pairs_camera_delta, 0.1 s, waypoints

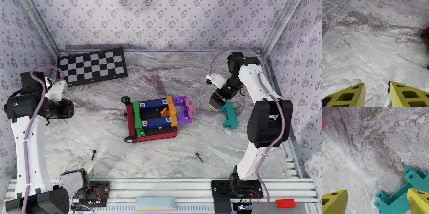R 248 -26 977, -26 48 84, 65 -55 52, 64. L -342 11 802, 0 5 100, 100 -3 1, 24. Camera 953, 0 -50 -86

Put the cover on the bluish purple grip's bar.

R: position x=+68 y=+16 z=+8 rotation rx=-5.7 ry=+28.1 rz=+23.5 grip=+1 | L: position x=+0 y=-1 z=+0 rotation rx=+0.0 ry=+0.1 rz=+0.6 grip=+1
